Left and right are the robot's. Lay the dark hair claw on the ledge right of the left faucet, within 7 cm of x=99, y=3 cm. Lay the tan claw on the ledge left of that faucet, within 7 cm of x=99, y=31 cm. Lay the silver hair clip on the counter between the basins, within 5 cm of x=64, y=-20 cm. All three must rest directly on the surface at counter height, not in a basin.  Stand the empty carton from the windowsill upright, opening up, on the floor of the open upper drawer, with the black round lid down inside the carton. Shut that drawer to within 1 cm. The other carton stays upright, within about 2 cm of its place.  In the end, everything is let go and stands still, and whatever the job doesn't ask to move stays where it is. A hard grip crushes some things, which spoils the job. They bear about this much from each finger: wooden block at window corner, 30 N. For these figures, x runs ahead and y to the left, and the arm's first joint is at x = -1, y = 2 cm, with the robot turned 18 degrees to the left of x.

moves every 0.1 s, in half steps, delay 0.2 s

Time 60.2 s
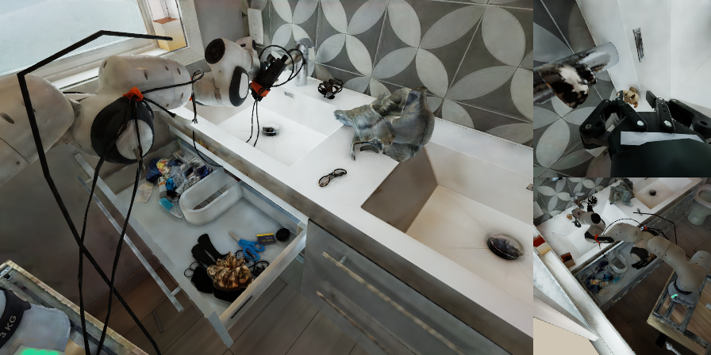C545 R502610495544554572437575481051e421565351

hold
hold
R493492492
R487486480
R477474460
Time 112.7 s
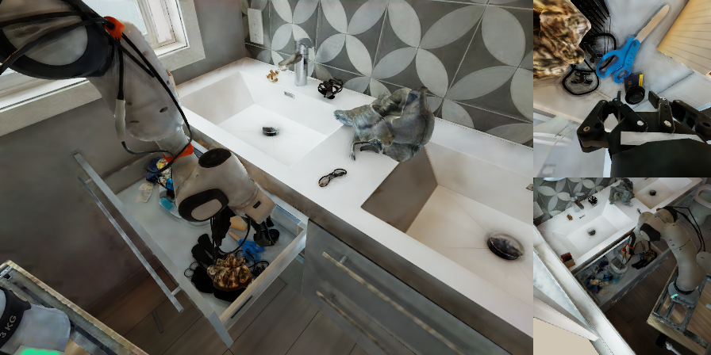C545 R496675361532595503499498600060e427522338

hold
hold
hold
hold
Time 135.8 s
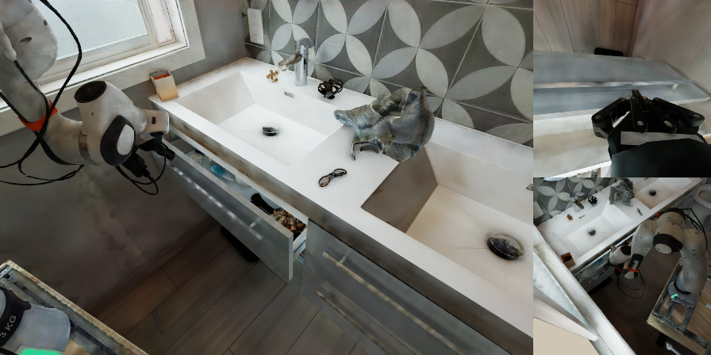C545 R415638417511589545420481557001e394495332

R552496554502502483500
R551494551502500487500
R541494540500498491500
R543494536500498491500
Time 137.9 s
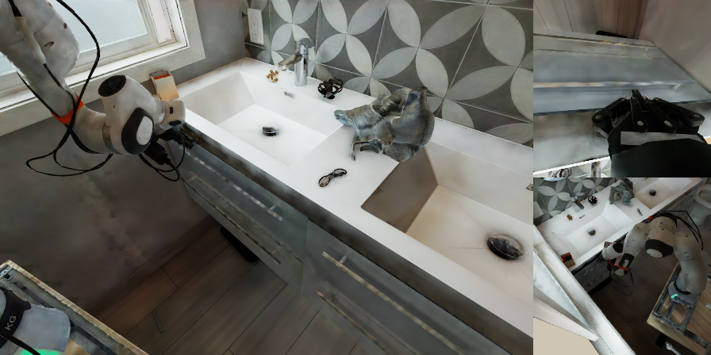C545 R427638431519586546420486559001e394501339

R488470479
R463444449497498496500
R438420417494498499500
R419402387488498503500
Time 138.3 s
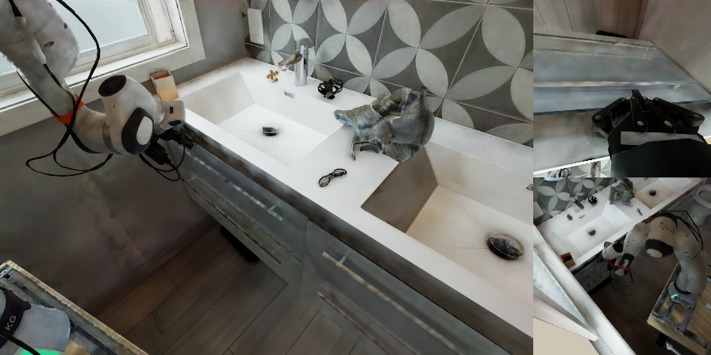C545 R427637431520586547420486558001e392499337

R430420397487498505500
R431416386482498509500
R445428393484498510540
R451436399485498508540
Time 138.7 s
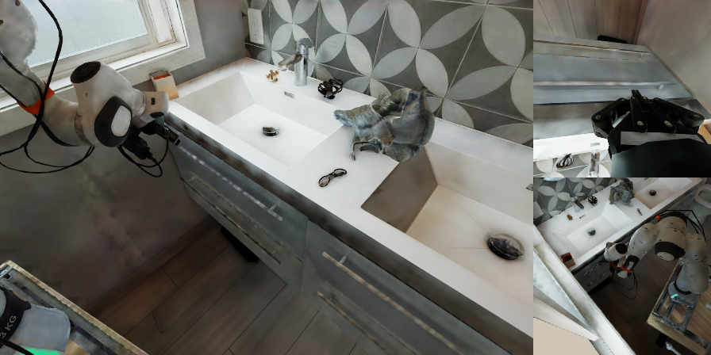C545 R418626422518588544420488558001e386490328

R461454419488498507540
R468472438491498505540
R475488455494500504540
R483498465496500505540
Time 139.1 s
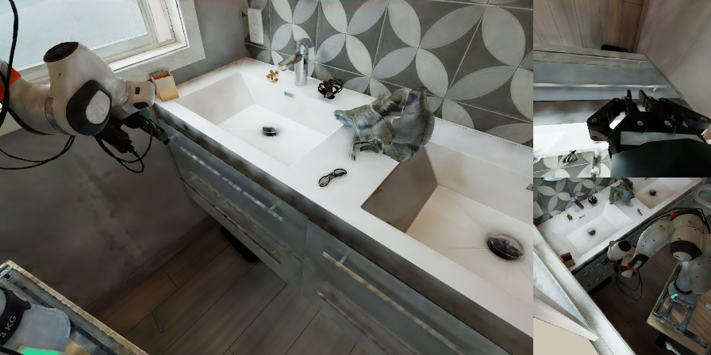C545 R414619414516590539420489559028e383483317

R485502471496500505540
R487500472497500505539
R489496477498500504531
R490494484499500502523
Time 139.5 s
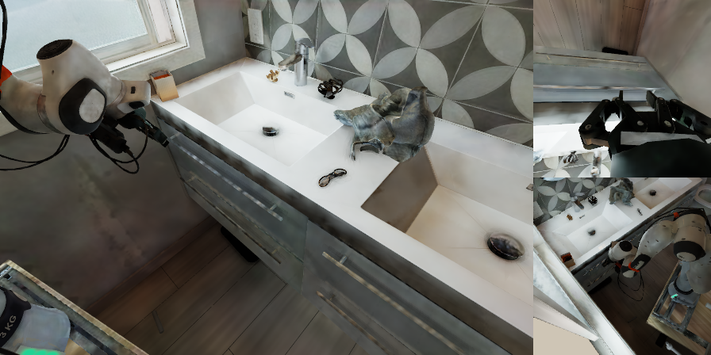C545 R413619412516591538420490559060e382482314

R495494491499498502515
R497496496500498500507
hold
hold
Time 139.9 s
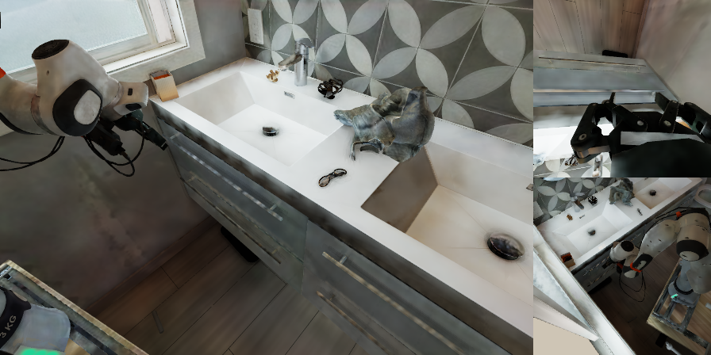C545 R411618410515592538420489559083e382481312

R503502504
R503502504
R503502504
R503502504
R503502504
R503502504
R500502504
R500502504
R500504504
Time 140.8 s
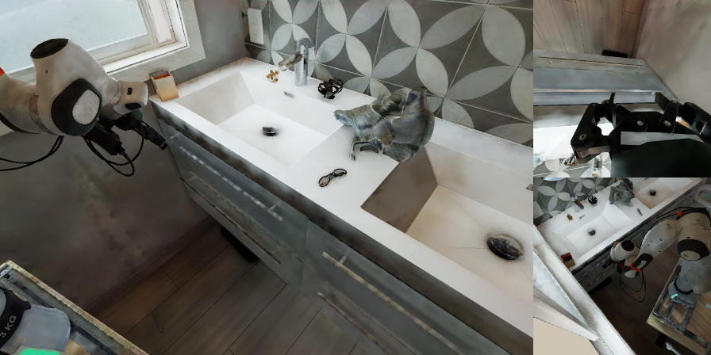C545 R412618409515591538420489559083e382481312

R503504504
R503504504
R503502504
R502500505
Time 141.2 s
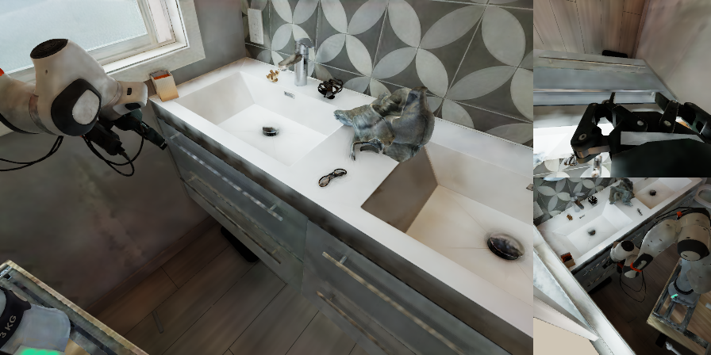C545 R411618409515592538420489559083e382481312

R502498505
R502498505
R501500503
R501500503
hold
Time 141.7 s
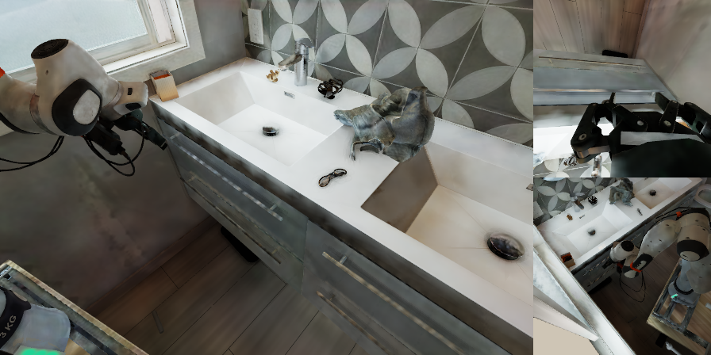C545 R411618410515591538420489558083e382481312

hold
hold
hold
hold
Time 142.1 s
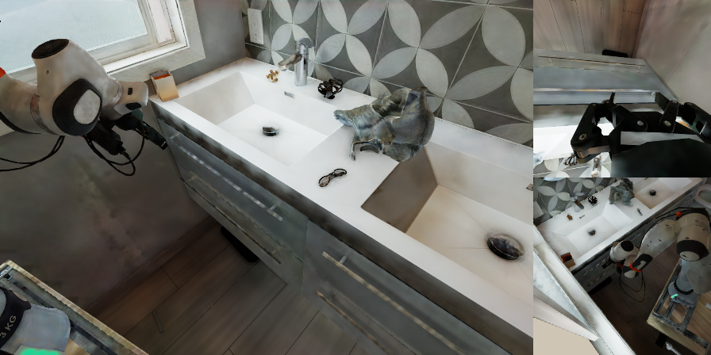C545 R412618410515591538420489558083e382481313

hold
hold
hold
hold
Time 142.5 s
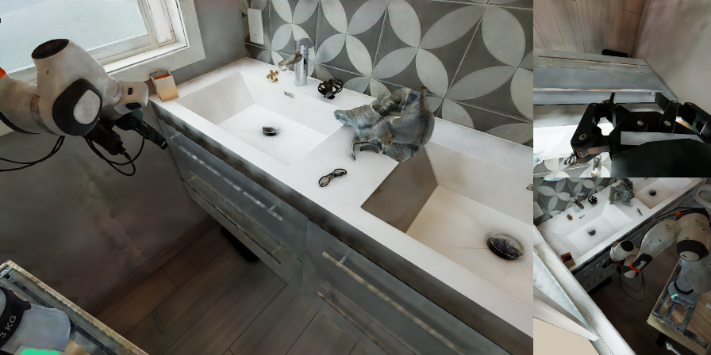C545 R412618410515591538420489558083e382481313

hold
hold
hold
hold
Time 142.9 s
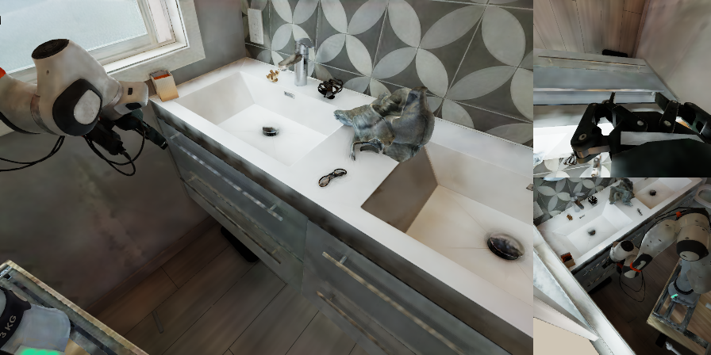C545 R412618410515591538420489558083e382481313

done
